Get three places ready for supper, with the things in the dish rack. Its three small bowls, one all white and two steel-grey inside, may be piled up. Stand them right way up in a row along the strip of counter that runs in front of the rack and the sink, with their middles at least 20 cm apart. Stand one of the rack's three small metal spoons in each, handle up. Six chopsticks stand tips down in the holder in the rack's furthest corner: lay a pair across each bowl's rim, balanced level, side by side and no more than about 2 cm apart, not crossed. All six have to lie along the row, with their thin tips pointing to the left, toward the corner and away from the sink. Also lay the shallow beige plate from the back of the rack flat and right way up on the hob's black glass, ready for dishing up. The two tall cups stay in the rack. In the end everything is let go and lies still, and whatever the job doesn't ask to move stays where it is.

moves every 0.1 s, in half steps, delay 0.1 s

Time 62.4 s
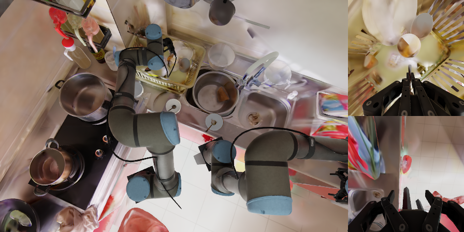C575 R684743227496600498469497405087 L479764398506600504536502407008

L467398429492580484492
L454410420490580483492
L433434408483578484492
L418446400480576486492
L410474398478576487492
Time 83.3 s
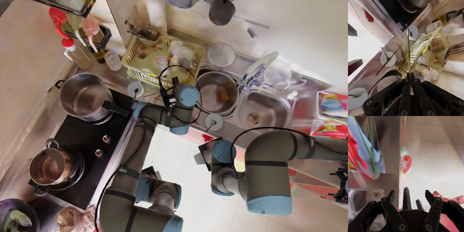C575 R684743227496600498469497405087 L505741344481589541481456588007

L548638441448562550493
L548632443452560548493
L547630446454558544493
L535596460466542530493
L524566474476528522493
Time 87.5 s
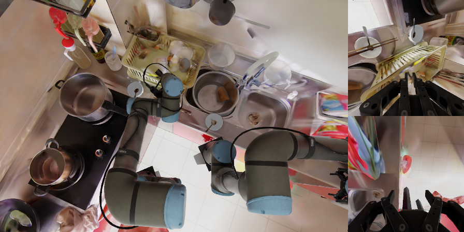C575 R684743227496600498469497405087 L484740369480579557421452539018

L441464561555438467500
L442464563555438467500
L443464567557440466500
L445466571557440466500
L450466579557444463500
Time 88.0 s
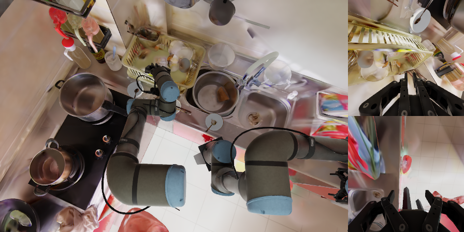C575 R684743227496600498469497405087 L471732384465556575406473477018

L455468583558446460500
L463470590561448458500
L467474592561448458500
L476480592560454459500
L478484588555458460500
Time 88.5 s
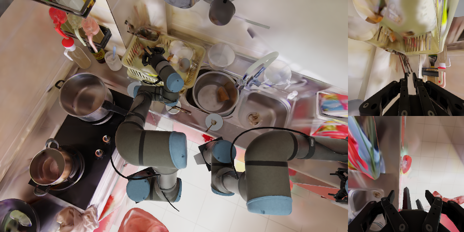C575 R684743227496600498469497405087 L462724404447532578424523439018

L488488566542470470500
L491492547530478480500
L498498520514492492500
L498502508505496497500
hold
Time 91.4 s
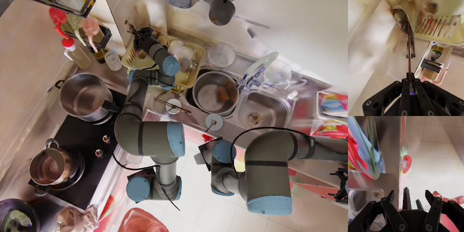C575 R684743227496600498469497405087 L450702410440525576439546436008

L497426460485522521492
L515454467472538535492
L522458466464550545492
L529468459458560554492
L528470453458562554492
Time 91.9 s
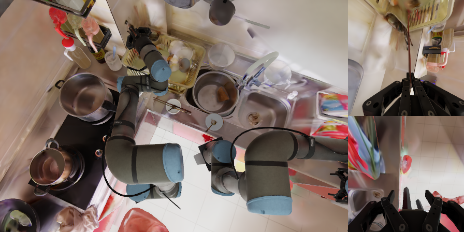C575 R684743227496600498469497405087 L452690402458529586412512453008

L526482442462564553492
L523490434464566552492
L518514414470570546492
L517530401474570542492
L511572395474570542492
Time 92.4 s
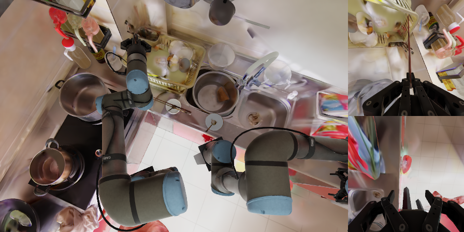C575 R684743227496600498469497405087 L458691385492544589406468508008

L510602401471570545492
L505632422467566553492
L503640440465560558492
L503648463462554565492
L501652471461552568492
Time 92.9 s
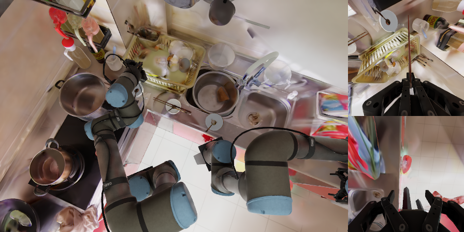C575 R684743227496600498469497405087 L459720368510568572443445561008

L501650478461550570492
L499646479461548570492
L501650478461548570492
L500650481461548570492
L499646482463548567492
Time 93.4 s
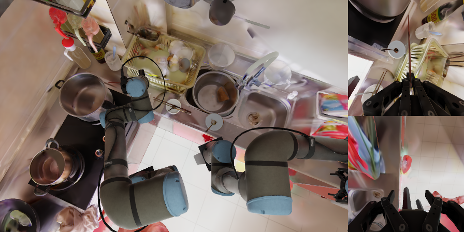C575 R684743227496600498469497405087 L459751364492587549498451587008

L499644482464544564492
L501610486474532546492
L501576490482522532492
L500532496494510513492
L501514497497504507492
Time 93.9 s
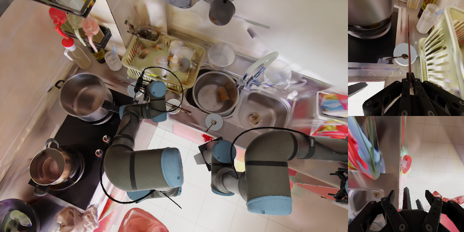C575 R684743227496600498469497405087 L459778360467588534538479590008

hold
hold
hold
hold
L497510502
L497524502
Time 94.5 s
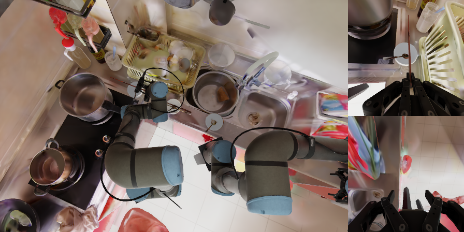C575 R684743227496600498469497405087 L459778360467588534538479590008

L494532501
L495534499500502500492
L496526498
L499520498
L500510500
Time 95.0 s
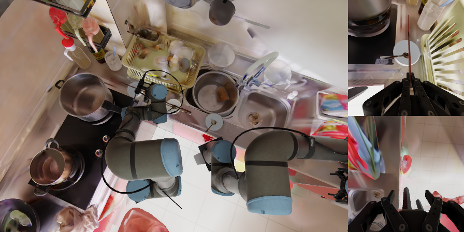C575 R684743227496600498469497405087 L458785360467588535539479590008

L500506500
L502502499499500498514
L502500499499500498506
L499500498500500500506
hold
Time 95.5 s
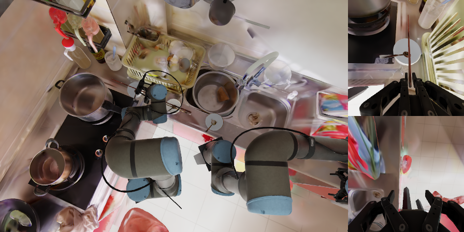C575 R684743227496600498469497405087 L459785360468588534538479590016

hold
hold
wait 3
L500482500
L500464500
L502450503509490495500
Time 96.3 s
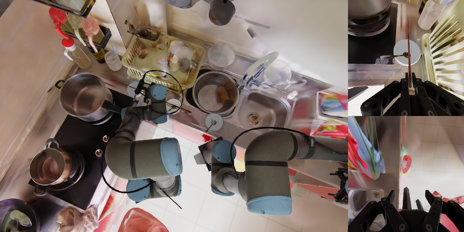C575 R684743227496600498469497405087 L458783360467588534539479590014

L502450508515480491500
L504444511526466484500
L504440514531460481500
L505436516534456479500
L504440514534456479500
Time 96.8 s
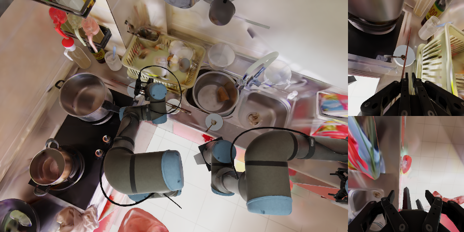C575 R684743227496600498469497405087 L459770363468584543512459590014

L503442517533456478500
L502442520535456477500
L501444525535456477500
L500444528535458477500
L497448534535458477500
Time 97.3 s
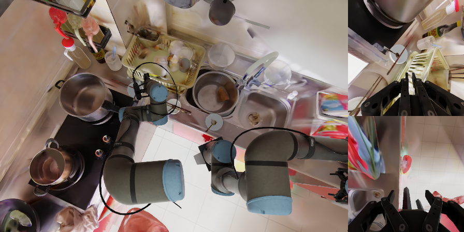C575 R684743227496600498469497405087 L459757367466577553473437573014

L497448537534458475500
L495452543534458475500
L492458545535460472500
L492464552535462472500
L491466555535462469500
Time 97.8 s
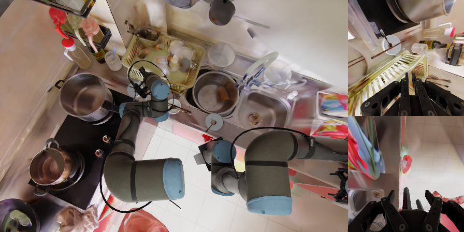C575 R684743227496600498469497405087 L458746377462569562440431540014

L488468558535462469505
L487470559535462469505
L488474561535464469506
L491476559537466468500
L494478555537466468500
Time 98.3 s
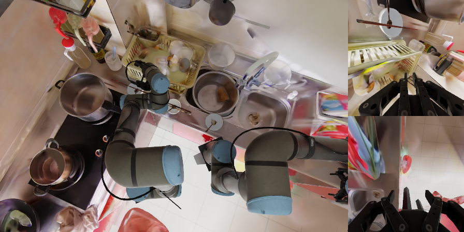C575 R684743227496600498469497405087 L456739390459560569418443501020

L494478552537466468500
L496476556542464465500
L497474558548462459500
L501474560555458455500
L502476557557456451500
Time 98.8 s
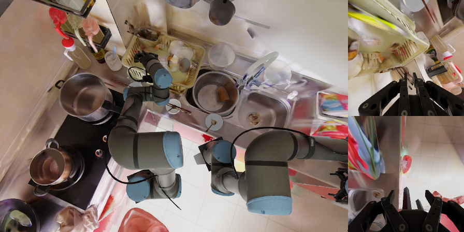C575 R684743227496600498469497405087 L455733403453547575411476460020

L507478554560456452500
L507478550562456451500
L509480546558458453500
L508482544555462455500
L508488533540472466500
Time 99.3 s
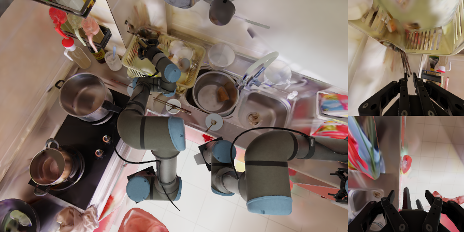C575 R684743227496600498469497405087 L456727414442531575432533434020

L505492523529480478500
L502498511513490490500
L500502504505496497500
hold
hold
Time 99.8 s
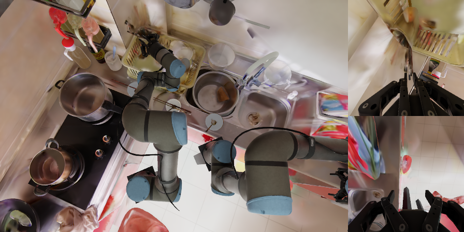C575 R684743227496600498469497405087 L457726417438527574442548434020

hold
L501504502
hold
hold
hold
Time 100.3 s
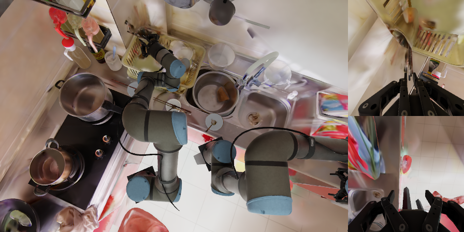C575 R684743227496600498469497405087 L457726417438527574442548434020

hold
L490504511
L481508523497502499500
L474512530
L474512530
L476512526
L479508524
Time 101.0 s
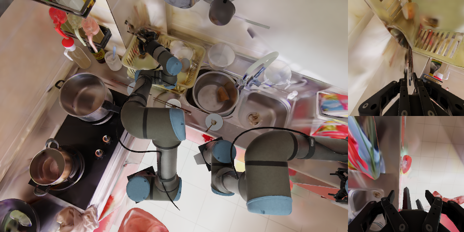C575 R684743227496600498469497405087 L452729422439528574442547434020

L488506514
L494502506
L498502501498500501480
L500500500498500501480
L500500500498500501480
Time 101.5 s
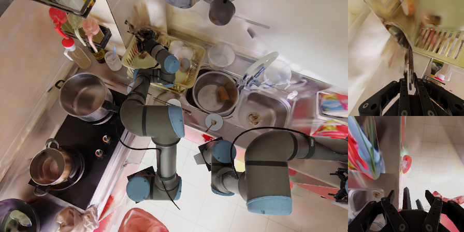C575 R684743227496600498469497405087 L451729424439528574441547434007

L500500500500500500493
L500500500500500500493
L500500500500500500493
L495482491
L492464484
L483420464
L476392452
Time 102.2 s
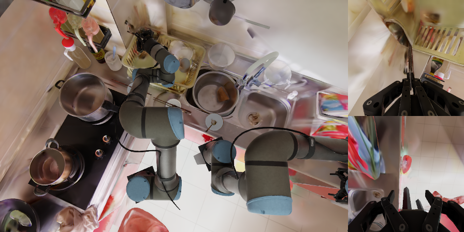C575 R684743227496600498469497405087 L450724422439528574441546434007

L472370442
L475370443499500503493
L496396451490510511493
L515422463481518519493
L544450469463532532493
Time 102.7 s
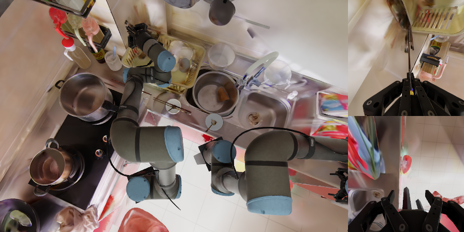C575 R684743227496600498469497405087 L447699410441529575435539434007

L559456469453540542493
L568470461446550549493
L566478458446552549493
L558498449445554547493
L553510445445556547493
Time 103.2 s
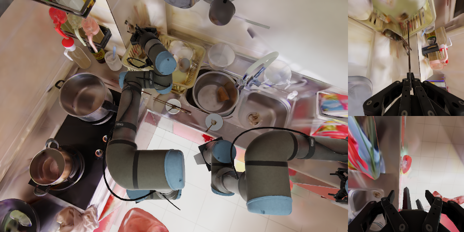C575 R684743227496600498469497405087 L461692402457543580410487459007

L541534436444560546493
L533546431445560545493
L520572429447562544493
L514584431449562543493
L501604432449564543493
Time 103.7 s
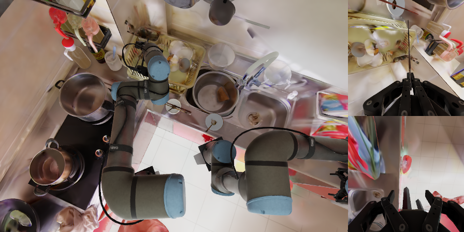C575 R684743227496600498469497405087 L468703388474563573414451512007

L495610433450564544493
L486624438451566543493
L481630441451566543493
L474638446453568542493
L472642449454568544493
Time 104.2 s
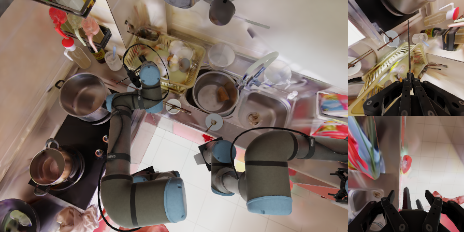C575 R684743227496600498469497405087 L465734373483583552461445574007

L468644451453568542493
L467644450451566543493
L467640450455564541493
L470636450457562540493
L478602464468546529493
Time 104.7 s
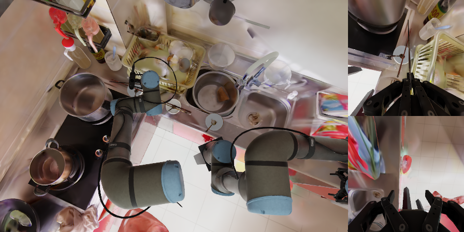C575 R684743227496600498469497405087 L458766361475592531522474594007

L484572474477532521493
L494532490491514508493
L497516495498506504493
hold
hold
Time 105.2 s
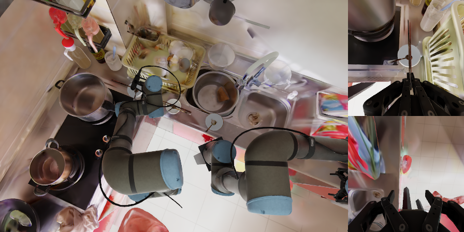C575 R684743227496600498469497405087 L456775358471592526537486592007

hold
hold
L502512499
L502524499499502503493
L502532499
L501532497
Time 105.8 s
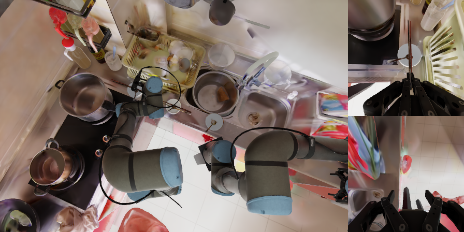C575 R684743227496600498469497405087 L456779358470592526537486592007

L501524497
L502518499
L500508500
L500504500
L500500500500502500514
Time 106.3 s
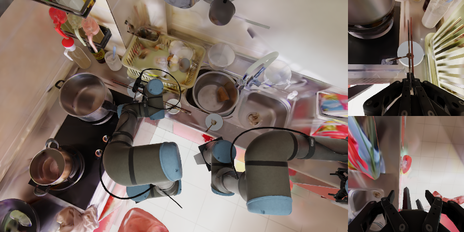C575 R684743227496600498469497405087 L456782358470592526538486592007

L500500500500502500506
L500500500502500499506
hold
hold
hold
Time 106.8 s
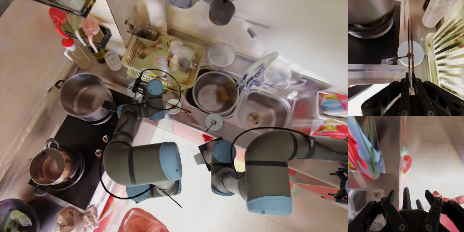C575 R684743227496600498469497405087 L456782358470592526538486592012

hold
L500482500
L500464500
L497450507508492498500
L495448510515482493500
L487436522528462485500
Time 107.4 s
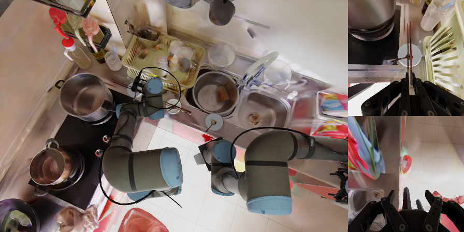C575 R684743227496600498469497405087 L456775358470591529533482592012

L482422527537448480500
L477412540547438474500
L479412543549436473500
L480418552551436469500
L482426555550436467500
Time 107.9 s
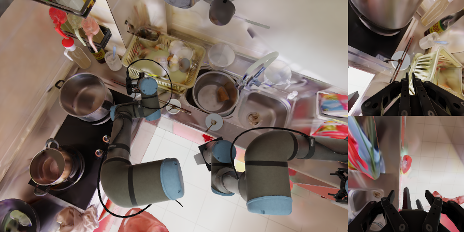C575 R684743227496600498469497405087 L452758366471585544489451587012

L484438563552438462500
L488444566552438462500
L490458572551440460500
L492464575550442458500
L496474579552446455506
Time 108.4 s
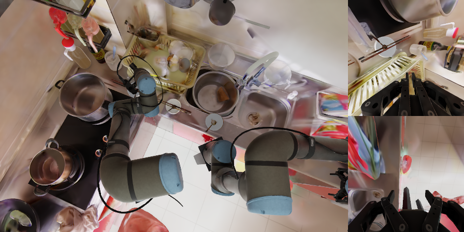C575 R684743227496600498469497405087 L448744382467571563434436538012

L497478581552446455506
L498482578552446455508
L500480577552446455500
L502478573555448455500
L504476572555448455500
